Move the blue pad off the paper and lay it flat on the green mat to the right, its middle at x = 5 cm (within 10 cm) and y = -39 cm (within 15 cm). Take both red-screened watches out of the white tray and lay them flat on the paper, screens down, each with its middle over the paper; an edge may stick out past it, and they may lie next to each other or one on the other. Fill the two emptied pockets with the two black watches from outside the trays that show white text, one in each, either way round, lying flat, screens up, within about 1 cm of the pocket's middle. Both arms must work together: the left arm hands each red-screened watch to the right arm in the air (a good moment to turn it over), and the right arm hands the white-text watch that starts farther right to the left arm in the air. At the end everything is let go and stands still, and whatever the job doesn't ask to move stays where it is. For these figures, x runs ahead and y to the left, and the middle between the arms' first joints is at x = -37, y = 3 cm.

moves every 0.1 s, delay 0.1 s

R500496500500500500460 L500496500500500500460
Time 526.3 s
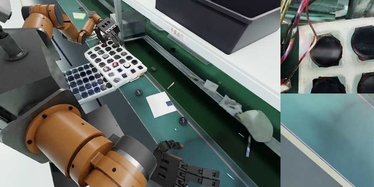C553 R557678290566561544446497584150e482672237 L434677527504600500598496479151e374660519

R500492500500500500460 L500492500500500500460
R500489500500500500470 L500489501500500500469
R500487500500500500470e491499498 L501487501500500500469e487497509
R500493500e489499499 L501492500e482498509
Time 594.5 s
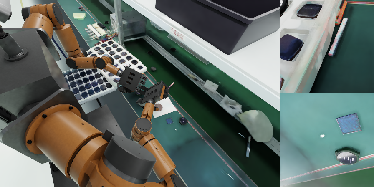C553 R533689374550584480435521427076e534660257 L495698410511590543599485507076e376671455

L500504500
L500503500
L502502500500500500487e506500510
L504502500500500500487e508499512
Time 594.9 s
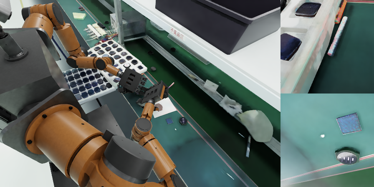C553 R533689374550584480435521427076e534660257 L496699410511590543599485506069e377671458

L505501502501500499495
L504501501500500500495
L502501500500500500495
L500501501
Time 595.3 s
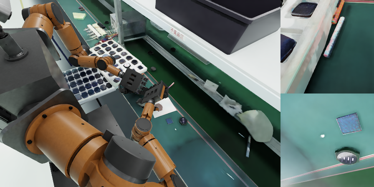C553 R533689374550584480435521427076e534660257 L497700410511589543599485506056e380670461

L500501500e504499508
Le505499509
hold
hold
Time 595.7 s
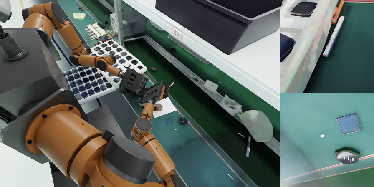C553 R533689374550584480435521427076e534660257 L497700410511589544599484506053e381670462

L500499500
L500498500
L500493500
L500488500
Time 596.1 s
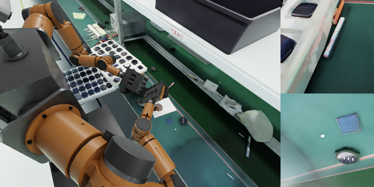C553 R533689374550584480435521427076e534660257 L497699410511589544599484506053e381670462

L500487500
L500486500e507498505
L500486500e508497507
L501486501
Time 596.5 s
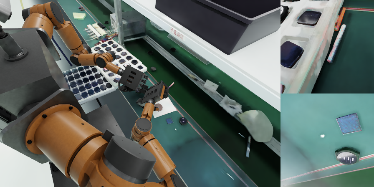C553 R533689374550584480435521427076e534660257 L497694410511590543599485507053e382669462

L501492500
L501498500
hold
hold
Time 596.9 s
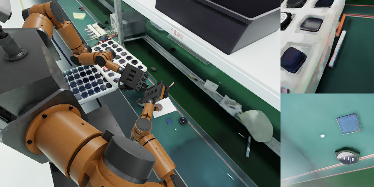C553 R533689374550584480435521427076e534660257 L497691410511589544599484506053e383669462

L501496499500500499500e499500500
L503487493498501495500e498501498
L506475487496502490500e495502497
L508465485495501487500e493502494
L509456486493499484500e491502492
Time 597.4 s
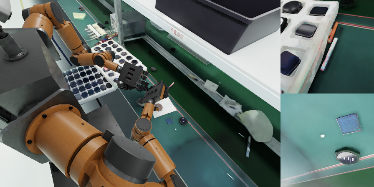C553 R533689374550584480435521427076e534660257 L500682407522589540596473506053e382670461

L508450492492497482500e490502492
L506447501492494482500e489502491
L504448512491491483500e488502490
L501452522491488485500e488502490
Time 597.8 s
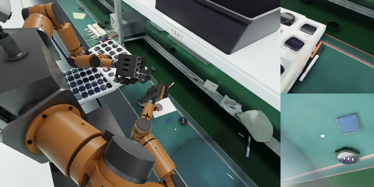C553 R533689374550584480435521427076e534660257 L504659406545583533584448517053e377670457

L497462530491486489500e488501489
L495471535491485491500e489501491
L493480535492486494500e491500493
L492488533494487497500e493500494
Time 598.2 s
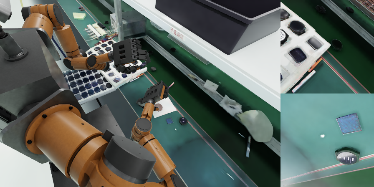C553 R533689374550584480435521427076e534660257 L502643421551579535567438542053e372671453

L494494524495490498500e495500495
L496498512497495499500e497500497
L498499503e499500500
hold
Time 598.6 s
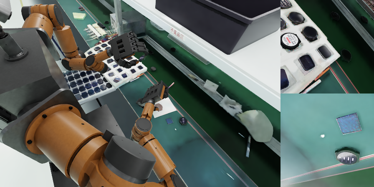C553 R533689374550584480435521427076e534660257 L500640430548580536559440554053e370671451

hold
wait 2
L499499503500499500500e499500499
L496500513499495500500e497500497
L492501525496490500500e495500495
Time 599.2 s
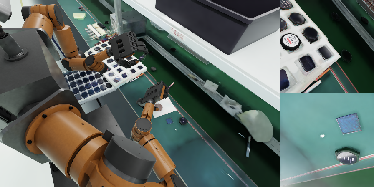C553 R533689374550584480435521427076e534660257 L499640432548580537558440555053e370671450

L487505535495486502500e494499494
L480512544494483504500e492499492
L473521548492480507500e490499490
L466532550492478511500e490498489
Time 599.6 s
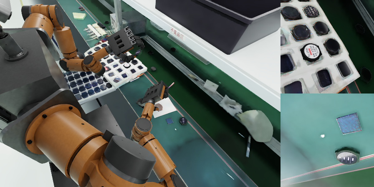C553 R533689374550584480435521427076e534660257 L492644450534585541545447572053e367671447

L459541546492479514500e489498489
L451547539492479518500e489498489
L446550531492481520500e491497489
L447548521492484520500e489496488
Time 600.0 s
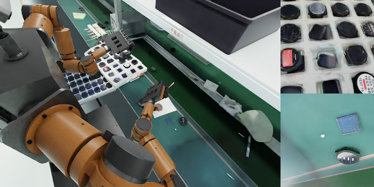C553 R533689374550584480435521427076e534660257 L471663470497593536527466590053e363670444

L449543513493487520500e489495485
L455534505494491517500e487494482
L466525501495493513500e487493481
L481514500497496508500e489493480
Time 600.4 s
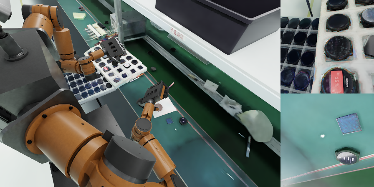C553 R533689374550584480435521427076e534660257 L449681475464591523517482597053e361670444

L494504500e488493480
Le487493480
Le487493480
Le487493480
Le487493480
L500506500
L500512500
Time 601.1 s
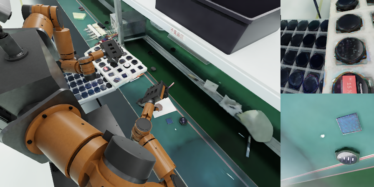C553 R533689374550584480435521427076e534660257 L446684475460589521516485598053e361670444

L500508500e507505519
L500507500e511506523
L502508501
L500509501
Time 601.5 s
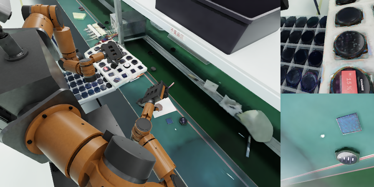C553 R533689374550584480435521427076e534660257 L446688475460589520516485598053e363672451

L500507500e508503517
L500505500e512503521
L502502501
hold
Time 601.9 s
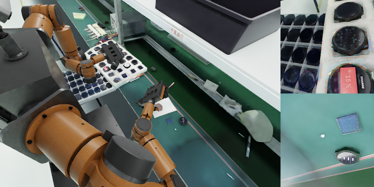C553 R533689374550584480435521427076e534660257 L446691475460589521516485598053e365673456

hold
L500500499500500500507
L500500499500500500507
L500500499500500500509e511500515
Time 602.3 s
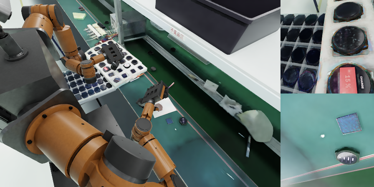C553 R533689374550584480435521427076e534660257 L446691475460589521516484598059e366673457

L500500498500500500507e514500517
L502494499500501499507
L501492499500501500505
L500490500
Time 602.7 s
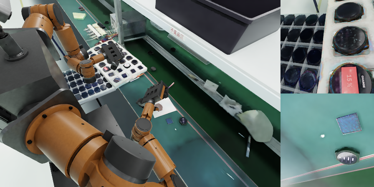C553 R533689374550584480435521427076e534660257 L446690475460589521516484597072e370672460

L500487500e515497509
L501487498e519496510
L504486497
L503491498
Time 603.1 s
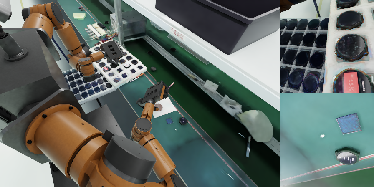C553 R533689374550584480435521427076e534660257 L446685474459589521516484597072e375671462

L503492495
L503491492e517494501
L503493493e518494506
L503494496
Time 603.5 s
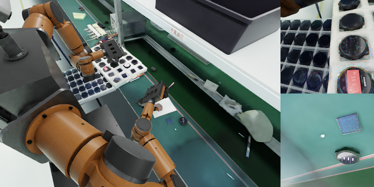C553 R533689374550584480435521427076e534660257 L447681472459589521516485597072e379669461

L501497497
L501499498
L501499498e511496507
L501499498e513495509
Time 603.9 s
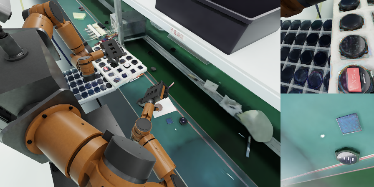C553 R533689374550584480435521427076e534660257 L448680470459589521516485597072e382668462

L502497499
L501498498
L501499498
L501499498e509496505
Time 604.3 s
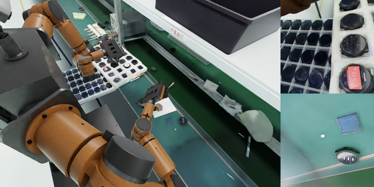C553 R533689374550584480435521427076e534660257 L448679470460589521516484597072e385667463

L501499498e510495506
L502498499
L500499498
L500499498
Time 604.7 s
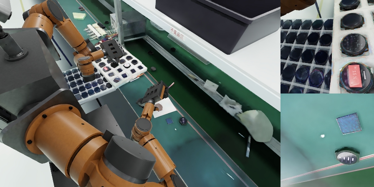C553 R533689374550584480435521427076e534660257 L449679469460589521516484597072e388666464

L501499498
hold
Le504498503
Le504498503
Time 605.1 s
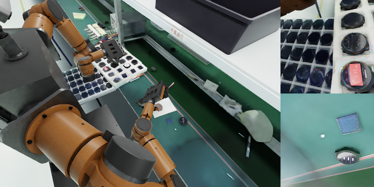C553 R533689374550584480435521427076e534660257 L449679468459589521516485597072e388666464

hold
hold
hold
hold
hold
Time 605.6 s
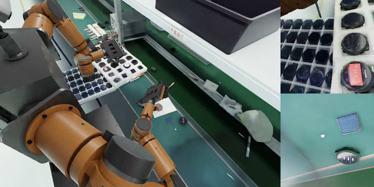C553 R533689374550584480435521427076e534660257 L449679468460589521516484597072e388665464

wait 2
L487505497500495500500e493503491
L458515487499485500500e476508472
L438518479499480500500e464508459
L450512481500485501500e471504468
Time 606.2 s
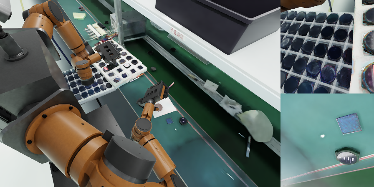C553 R533689374550584480435521427076e534660257 L436682464458590514501485599072e383667458

L480505491500494501500e488501486
L497501498
hold
hold
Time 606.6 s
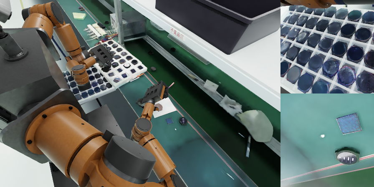C553 R533689374550584480435521427076e534660257 L428684461456589510492485598072e377668450

hold
L500505500500498500500
L500510500500496500500
L500511500500495500500
L500511500500495500500
L500509500500497501500
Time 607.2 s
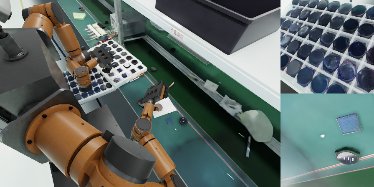C553 R533689374550584480435521427076e534660257 L428689461456590507485485598072e377667449

L500507500
L500505500
L499503500
L499502501501500500491
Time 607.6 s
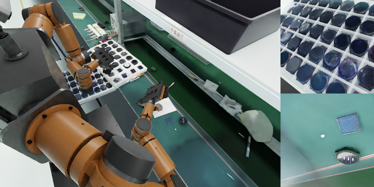C553 R533689374550584480435521427076e534660257 L428691461455589506484485598072e376667448

L499501502501500500491
L499501503500500500494
L500501503500500500495
L500501501
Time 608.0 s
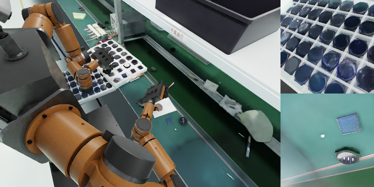C553 R533689374550584480435521427076e534660257 L428692462455589507484484597057e376668449

L500502500
L500501500500500500493
L500500500500500500493
hold
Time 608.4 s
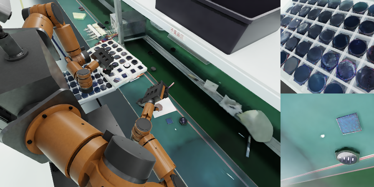C553 R533689374550584480435521427076e534660257 L428692462455589507484484597050e376668449

hold
L500499500
L500497500
L500493500e497500497
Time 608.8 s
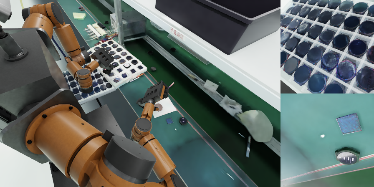C553 R533689374550584480435521427076e534660257 L428692462455589507484484597050e376668449

L500489500500501500500e498500497
L499487500499504500500
L500486501499506500500
L501493501500503499500
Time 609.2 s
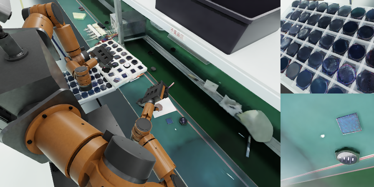C553 R533689374550584480435521427076e534660257 L427687462455589508488485598050e375668449

L501493500500502499500
L500488500500503500500
L500492500
hold
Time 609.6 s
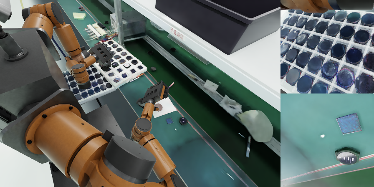C553 R533689374550584480435521427076e534660257 L427683462456589510492485598050e376668450

hold
hold
L503499500e501500499
L509498500500502497500e501500499
L518496499500503494500e500500500
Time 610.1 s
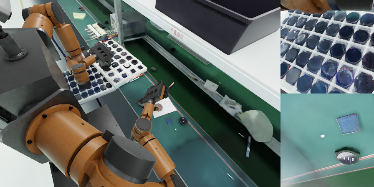C553 R533689374550584480435521427076e534660257 L429683462457590511492485599050e376668450

L526493499500504492500e501500499
L533490498500506490500e501500500
L539487497500508488500e501500501
L545483495500509486500e500501501
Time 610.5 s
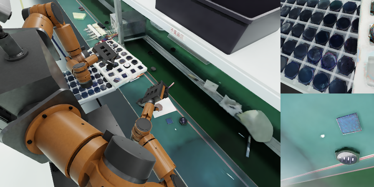C553 R533689374550584480435521427076e534660257 L442679461472595514499486599050e376668450

L547480493500510485500e500500501
L548476490500512484500e500501502
L550473487500513483500e501500501
L549470483500514484500e502500500
